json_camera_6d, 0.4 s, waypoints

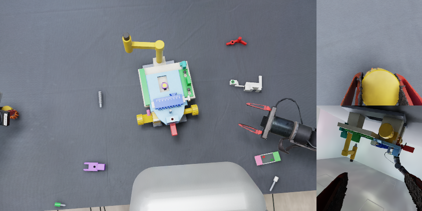R 293 32 913, -90 -32 29, -31 95 5, 63. L -547 20 1005, 11 -24 96, 98 21 -6, 37. Camera 1035, 0 -26 -97
{"right": {"position": [0.293, 0.032, 0.913], "rotation": [0.294, 0.048, 0.955, -0.315, 0.948, 0.049], "gripper": 0.063}, "left": {"position": [-0.547, 0.020, 1.005], "rotation": [0.187, -0.948, -0.258, 0.976, 0.209, -0.062], "gripper": 0.037}}

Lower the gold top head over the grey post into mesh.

{"right": {"position": [0.293, 0.032, 0.913], "rotation": [0.294, 0.048, 0.955, -0.315, 0.948, 0.050], "gripper": 0.063}, "left": {"position": [-0.550, 0.013, 0.983], "rotation": [0.186, -0.946, -0.266, 0.977, 0.207, -0.051], "gripper": 0.000}}
